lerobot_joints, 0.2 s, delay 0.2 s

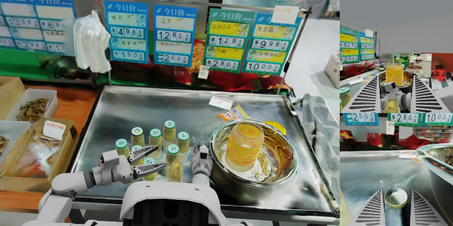R joints -32 7 -9 -38 2 14 -17, 728 -147 15, 93 -9 -34, -10 -99 0, 64. L joints 68 29 -1 -106 -28 -3 -57, 458 52 275, 46 -89 0, -89 -46 0, 75. Camera -142 1 1055, 73 2 -68, 6 -100 3
{"right_j1.pos": -32.1, "right_j2.pos": 7.5, "right_j3.pos": -9.1, "right_j4.pos": -38.1, "right_j5.pos": 1.9, "right_j6.pos": 13.7, "right_j7.pos": -17.0, "right_grip.pos": 53, "left_j1.pos": 67.6, "left_j2.pos": 29.2, "left_j3.pos": -1.4, "left_j4.pos": -105.8, "left_j5.pos": -28.3, "left_j6.pos": -3.2, "left_j7.pos": -56.6, "left_grip.pos": 62}

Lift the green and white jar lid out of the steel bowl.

{"right_j1.pos": -32.1, "right_j2.pos": 6.0, "right_j3.pos": -12.3, "right_j4.pos": -38.6, "right_j5.pos": 5.2, "right_j6.pos": 13.7, "right_j7.pos": -17.6, "right_grip.pos": 40, "left_j1.pos": 67.6, "left_j2.pos": 29.2, "left_j3.pos": -1.4, "left_j4.pos": -105.8, "left_j5.pos": -28.3, "left_j6.pos": -3.2, "left_j7.pos": -56.6, "left_grip.pos": 62}
